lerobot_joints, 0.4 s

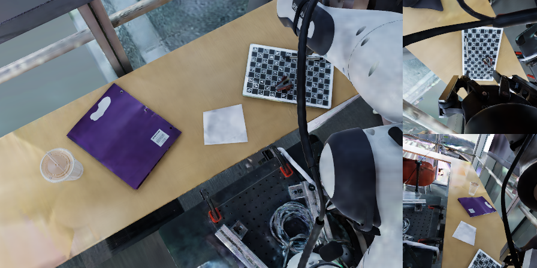R joints -10 30 -21 -99 13 127 -89, 584 -313 182, -1 0 -100, -80 60 1, 68. Camera 298 184 989, 22 -12 -97, -48 -88 0
{"j1.pos": -9.5, "j2.pos": 29.9, "j3.pos": -21.3, "j4.pos": -99.4, "j5.pos": 13.0, "j6.pos": 127.3, "j7.pos": -89.4, "grip.pos": 80}

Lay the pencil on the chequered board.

{"j1.pos": -9.4, "j2.pos": 30.1, "j3.pos": -21.5, "j4.pos": -99.3, "j5.pos": 13.0, "j6.pos": 127.3, "j7.pos": -89.4, "grip.pos": 80}
